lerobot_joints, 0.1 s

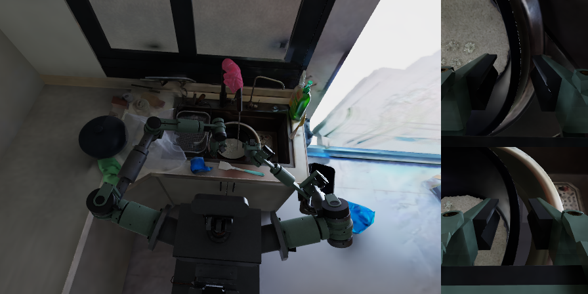R joints 137 -83 -126 -93 4 90 52, 577 -153 135, 72 1 -69, 3 -100 1, 29. L joints -1 89 10 -66 -97 70 58, 491 42 140, 1 0 -100, -70 72 -1, 32. Camera -178 -9 1439, 48 3 -88, 7 -100 1
{"right_j1.pos": 136.9, "right_j2.pos": -82.7, "right_j3.pos": -125.7, "right_j4.pos": -93.0, "right_j5.pos": 3.9, "right_j6.pos": 89.7, "right_j7.pos": 51.8, "right_grip.pos": 38, "left_j1.pos": -1.2, "left_j2.pos": 88.8, "left_j3.pos": 10.2, "left_j4.pos": -65.7, "left_j5.pos": -97.3, "left_j6.pos": 70.2, "left_j7.pos": 58.3, "left_grip.pos": 43}

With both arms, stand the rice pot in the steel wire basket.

{"right_j1.pos": 136.9, "right_j2.pos": -82.6, "right_j3.pos": -125.8, "right_j4.pos": -91.7, "right_j5.pos": 4.2, "right_j6.pos": 88.3, "right_j7.pos": 51.6, "right_grip.pos": 40, "left_j1.pos": -0.1, "left_j2.pos": 89.2, "left_j3.pos": 10.8, "left_j4.pos": -65.0, "left_j5.pos": -96.7, "left_j6.pos": 69.2, "left_j7.pos": 58.5, "left_grip.pos": 41}
